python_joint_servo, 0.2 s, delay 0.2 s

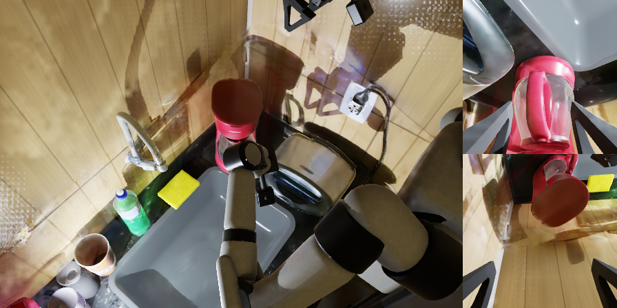R joints -144 25 -125 -62 -6 -73 -19, 395 -145 627, 31 4 -95, 0 100 4, 89. L joints -24 40 -40 -128 -88 -70 -55, 384 13 246, 34 -25 -91, 60 80 1, 53. Camera 114 440 1064, 35 -43 -83, -78 -62 0
right.servo_j([-2.512, 0.444, -2.184, -1.083, -0.106, -1.271, -0.327])
right.gripper.move(0.089)
left.servo_j([-0.419, 0.696, -0.693, -2.238, -1.539, -1.215, -0.959])
left.gripper.move(0.053)

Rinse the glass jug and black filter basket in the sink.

left.servo_j([-0.424, 0.588, -0.718, -2.120, -1.673, -1.241, -0.867])
left.gripper.move(0.048)
